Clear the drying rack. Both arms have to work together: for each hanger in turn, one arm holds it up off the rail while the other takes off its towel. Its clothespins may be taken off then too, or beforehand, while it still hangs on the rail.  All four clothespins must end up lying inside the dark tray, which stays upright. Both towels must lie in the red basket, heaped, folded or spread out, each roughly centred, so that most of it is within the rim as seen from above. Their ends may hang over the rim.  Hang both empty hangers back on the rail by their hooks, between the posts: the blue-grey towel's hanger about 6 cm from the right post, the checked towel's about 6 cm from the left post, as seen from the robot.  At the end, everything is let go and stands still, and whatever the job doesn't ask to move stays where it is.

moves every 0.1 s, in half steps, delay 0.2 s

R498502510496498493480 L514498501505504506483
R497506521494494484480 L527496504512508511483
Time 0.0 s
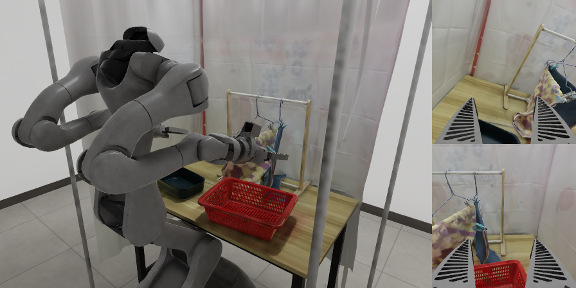C520 R551607519560533573577502436119e431569406 L453615596562538569579467448119e358568465

R491508536494490477469 L548492507518512516473e452538567
R490508545491488471482 L557490509522514520484e450552584
R488508552490486466470 L569484507525518523474
R488508554490486464482 L570486509526518525484
R489510556489486462479 L571484511526518525474
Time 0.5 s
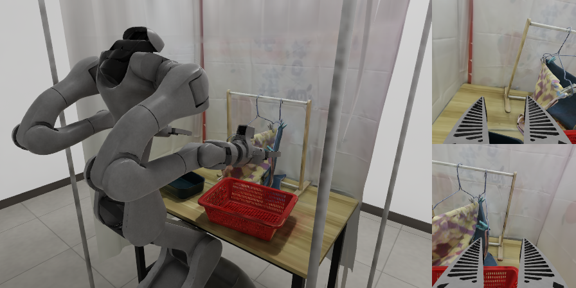C520 R550609525561527574579483441072e436572403 L462614598562537569577485438077e352576477

R489510556488486463491 L571486511526518525484
R495510556488488463492 L571488501529518522488
R498510557488488463500 L572488492532518523500
R500510552487490466500 L570496475531516521500
R501510551487490469500 L567496468530512517500
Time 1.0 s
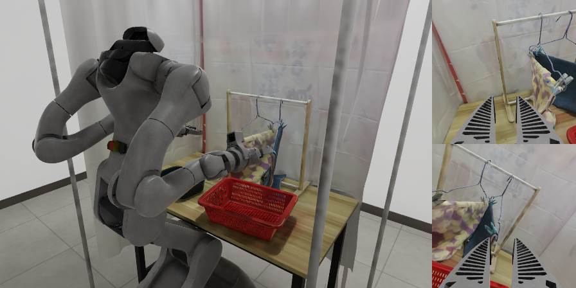C520 R548613538560517579575452454045e447582402 L479611598564535568567517428044e351591500

R504508536489494478500 L546500474520510512500
R504508533490494479495 L543502474520508512495
R502510537489494475495 L551502465526508512495
R504510536491494476500 L548502467523508512500
R504508533490494479500 L547500469523508512500
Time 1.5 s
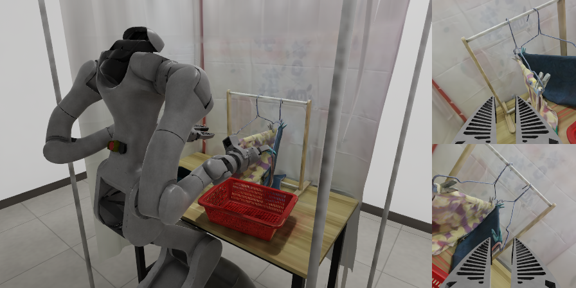C520 R548615548557512581564431465041e455590405 L493611590567528569557541428039e356598516

R503508531490494479500 L551500465526510512500
R502508527490496482500 L547502469523510512500
R503506519494498487500 L539500475521506509500e536518514
R500504513496498493500 L533500480516504507500e532516507
R501502510498498494500 L529502481512504505500
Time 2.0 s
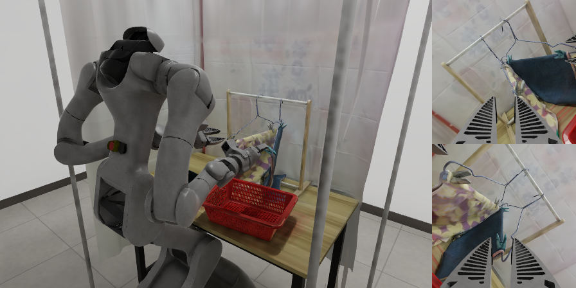C520 R548617555555508583552419474039e461595408 L505611581570521568546560434038e365604524

R499502508 L522500486509504505500
R498504507497498497500 L518502487508504504500
R498502504 L510502494
L509500495504500502500
L511496491505502503500
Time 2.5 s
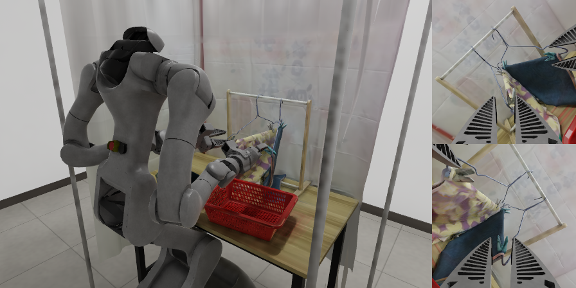C520 R549618557555508583549416476039e463596409 L510611577571518568541567439038e370606526

L510500494
L509502495504502502500
L508502494504502502500
L509500492504502502500
L508498494
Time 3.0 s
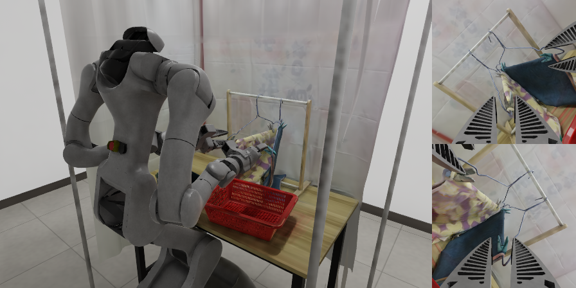C520 R549618557554508584549416476039e463596409 L513611575572517567539570440038e372607527

L503502497
hold
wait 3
R507500512500500500494 L511504509501500502492
R515502521500500500494 L520506517500498500492
R524498532500500500495 L529506528499498498495
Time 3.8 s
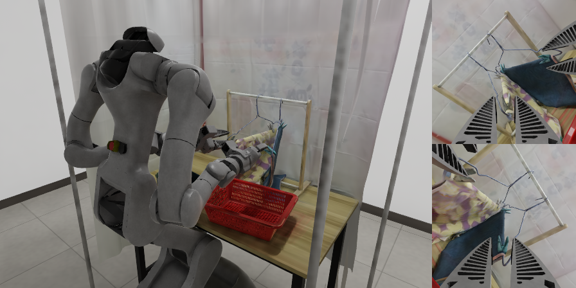C520 R549618557554508584549416476038e464597410 L514611575573516567538571441036e374607527

R525498536 L534506531
R525496533 L533504527
R520498527 L529502522
R513498518 L521500516
R508500509 L515496508
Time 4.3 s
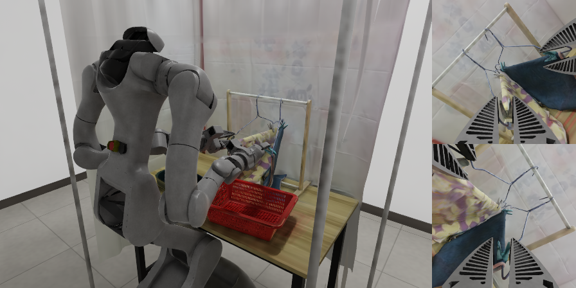C520 R554619565554508584549416477032e467601416 L520614581572517568539571441029e380609530

R504500505501500502473 L508496504499502498477
R501500502501500502473 L504498502499502498477
R500498500501500502490 L503496500499500498493
R500500500 L503496497
hold
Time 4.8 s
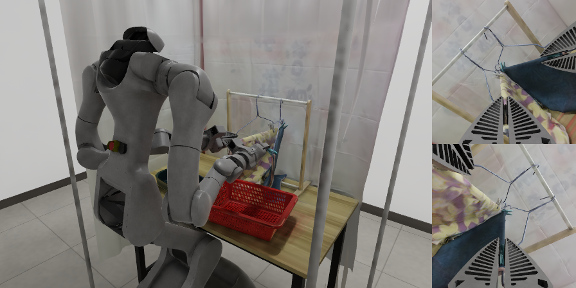C520 R555619566554508584549416477009e469603418 L522614583572517567539571441006e382609531

hold
R494490502 L502490496500500500506
R487484503 L506482492
R478474502503498503500 L505464491497500497500
R474468501504496507500 L504450489492502494500
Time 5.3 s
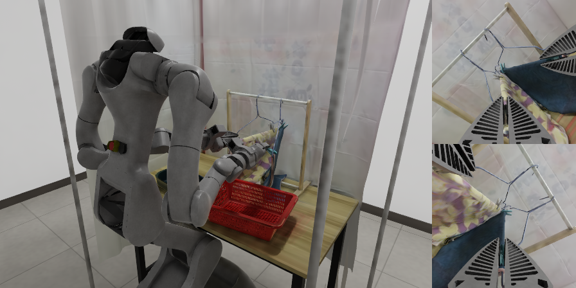C520 R554618567554508584549416476009e468603418 L523612582572517567539570441006e383609531

R472462500507490515500 L497436487487502487500
R472462500511488519500 L493428488483502483500
R483470499509490514500 L491450489484502487500
R490484498504494507500 L492474494489502493500
R497490497503496503500 L495488497495502497500e492500481
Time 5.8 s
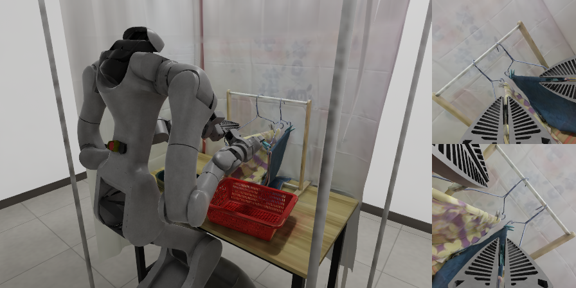C520 R548610568547508588560424475009e467601416 L523598579575516564544561434006e385610530

R497492497503496503500 L494492500495500497500e492500478
R497492497503498503500 L497490497495500497500
R497492497503498503500 L499488498496500495500
R499494498501498504500 L497490500
R499494498501498504500 L497494500
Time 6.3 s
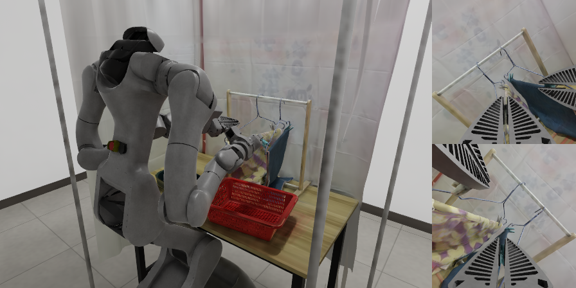C520 R546607568544508590564427475009e468601415 L522595578576517562545556430006e384610527

R500494497 L499496498
R502496496
R503498497
R505500496
R505502496
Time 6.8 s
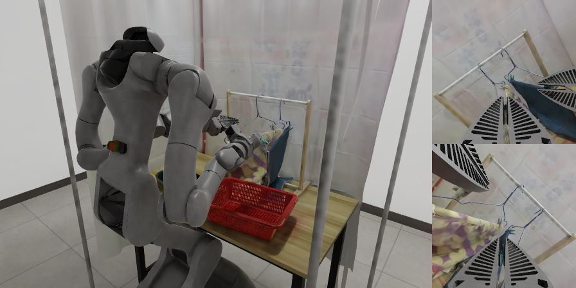C520 R545606568542508590566429475009e467601415 L522594577577516562545555430006e384610527

R505500496
hold
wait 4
R485506497501492507500 L476500512498498501500
R471510496503488513500 L455498524498494501500
R456508495503484516500 L437500534498492504500
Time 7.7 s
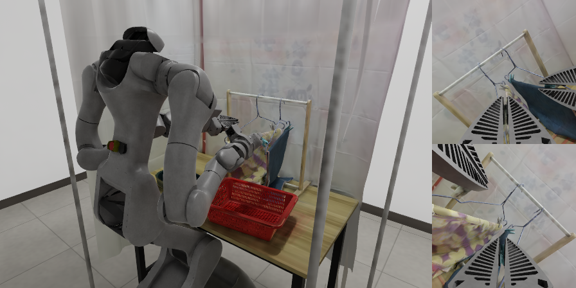C520 R546606567542509590567430476009e467600414 L521594578576516562546555430006e383610526

R452510493501482517500 L433502535500490506500
R455510493503484516500 L438504531500490506500e457488476
R455512493503484516500 L438514529495492504500e449484461
R451514491503482519500 L437522524491492502500
R451514491501482520500 L440526519490492501500
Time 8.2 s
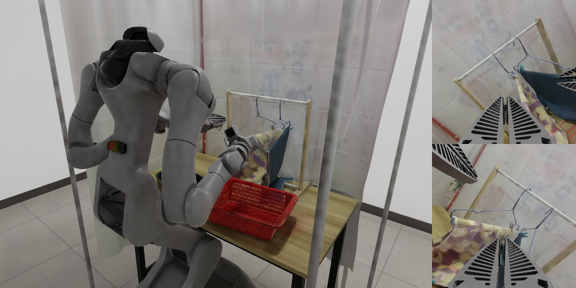C520 R536609566528512595579441484009e468598409 L506594586571519568549556433006e374607524

R451514491500482518500 L444536518487492500500
R454514492501482517500 L448546515484492500500
R454516492503482519500 L448550512483492499500
R469510494502488512500 L467530507489496499500
R471512496499490508500 L468532506489496499500
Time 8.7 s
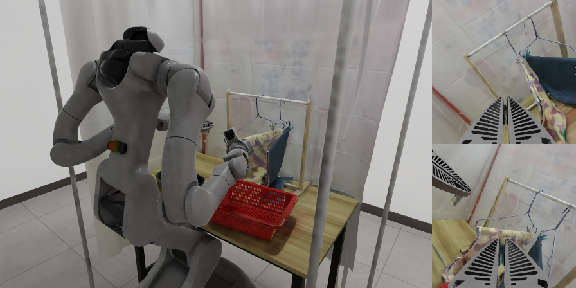C520 R524612564511513598590456496009e470596406 L492603591565528571554549431006e362602515

R462514498500486513500 L462542511486494499500e478476446
R456518498500484516500 L452554511482492500500e477470436
R472510498499490508500 L469542503486494499500
R471514506495492507500 L468538506486494499500
R460524515491490508500 L461546512483494499500
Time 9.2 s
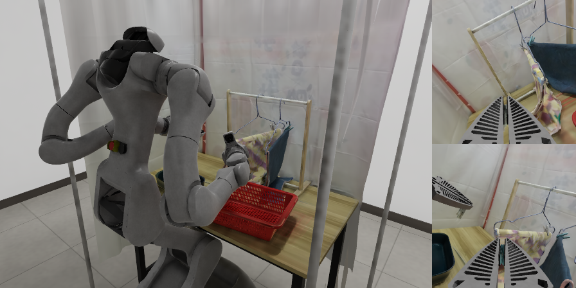C520 R515615563498514599594467506009e472596405 L482613594561536570558540429006e355596504

R449528520491488508500 L452552514480492498500
R463516515494492505500 L470536507487494497500
R463522521490494503500 L470536507487494497500
R452532530486492502500 L459546511485494497500
R449538535482492500500 L452554514483492499500
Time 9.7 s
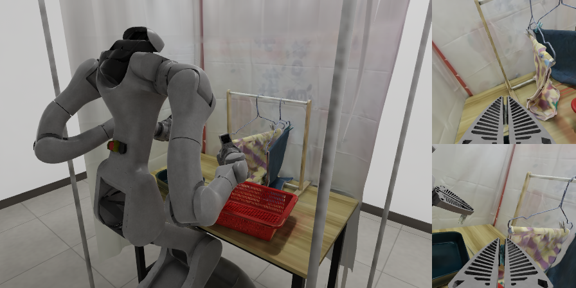C520 R507621565491521597595474515009e474597407 L473624597558545568562530428006e353591496

R468524527489494499500 L468538509486494499500
R468524527489494499500 L468536509486494499500
R456536532483494499500 L458546512483494499500
R451540538480494498500 L452556514482492500500
R472522529487496497500 L468540509487494500500e514500483
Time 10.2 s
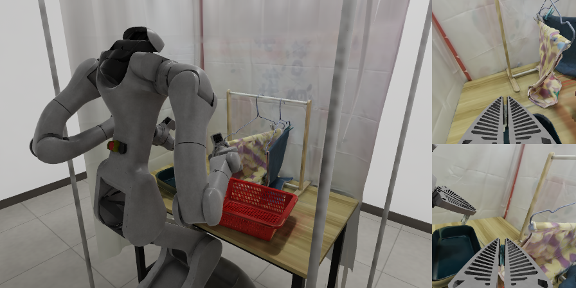C520 R496630572485534593595478524009e477601412 L463634599555553565566520428006e353589491

R472520529489494499500 L471540512489494499500e514502486
R457532533486494499500 L462550517487494497500
R453538540482494497500 L460558518486494496500
R473524530487496497500 L478536514492496496500
R476524531490494498500 L482536515496496498500
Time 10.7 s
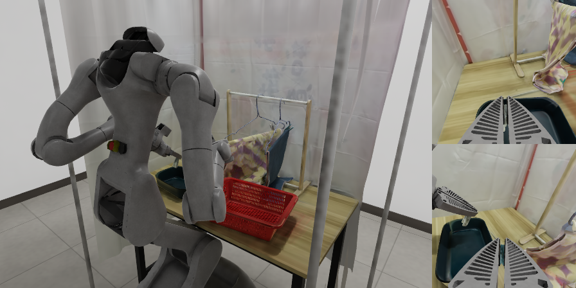C520 R484640578480547586593482532009e480606423 L452647602551561560570510429006e355589488

R459538532488492495500 L480546520496496498500
R451542535486492493500 L474558522493496498500
R473524527493494495500 L486536517
R474526525498492491500 L493530514
R458540522498490486500 L494536515
